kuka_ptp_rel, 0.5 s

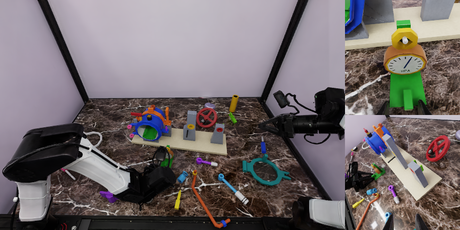R joints -13 65 54 -54 -59 -36, 262 -327 217, 46 76 -47, 67 -64 -38, 24. L joints -76 116 50 15 -50 -41, 224 34 14, 84 -21 -50, -26 -97 -1, 35. Camera -173 -25 634, 76 3 -65, 2 -100 -2

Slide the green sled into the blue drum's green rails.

R: GRIP(24.0)
L: PTP_REL {A1 -0.13, A2 0.16, A3 0.21, A4 -0.17, A5 -0.08, A6 -0.14}
L: GRIP(34.9)
